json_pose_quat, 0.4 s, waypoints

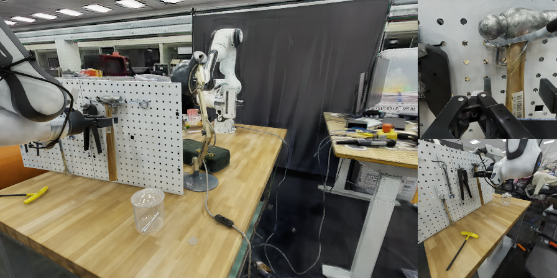R 618 189 279, 98 13 -12, 13 -99 -1, 59. Camera 170 -492 444, 82 49 -30, 52 -86 1
{"arm": {"position": [0.618, 0.189, 0.279], "rotation": [0.046, -0.747, -0.048, -0.661], "gripper": 0.059}}

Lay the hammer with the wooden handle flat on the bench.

{"arm": {"position": [0.618, 0.189, 0.278], "rotation": [0.043, -0.747, -0.052, -0.661], "gripper": 0.060}}
